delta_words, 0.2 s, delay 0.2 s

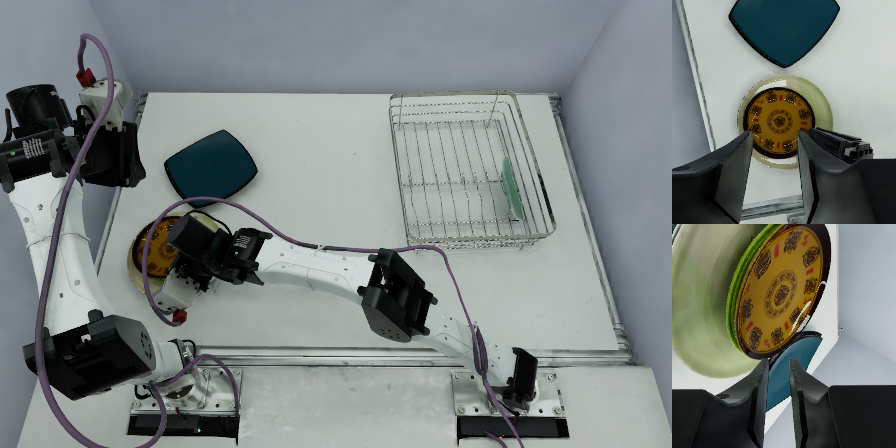R -296 850 422, -66 70 27, -64 -72 28, 16. L -355 654 476, 14 72 68, 98 0 -19, 36. Camera 962, 0 87 49, 100 0 0

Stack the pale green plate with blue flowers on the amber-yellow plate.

R right 72 up 5 near 17 tipnear 8 cw 9 tipright 3 open 1 L right 0 tipaway 0 close 1
